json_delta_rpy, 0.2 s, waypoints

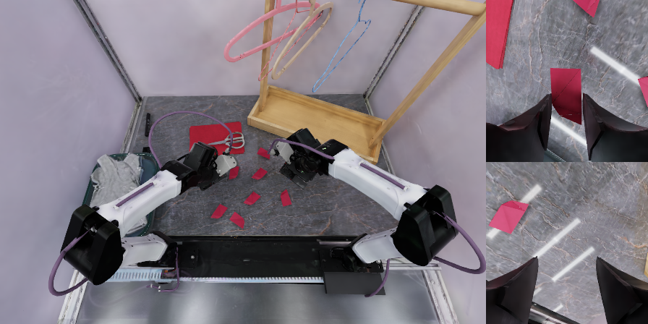R 269 -160 122, 36 9 -93, 78 -58 25, 64. L 265 187 96, 47 -21 -86, -79 -53 -30, 33. Camera -99 27 857, 49 4 -87, 3 -100 -3

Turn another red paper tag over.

{"right": {"position": {"x": 0.0, "y": -0.2, "z": 0.9}, "rotation": {"roll": -0.7, "pitch": 0.2, "yaw": 0.6}, "grip": 0.76}, "left": {"position": {"x": 13.2, "y": 23.3, "z": -5.3}, "rotation": {"roll": 46.0, "pitch": 26.2, "yaw": -25.0}, "grip": 0.31}}
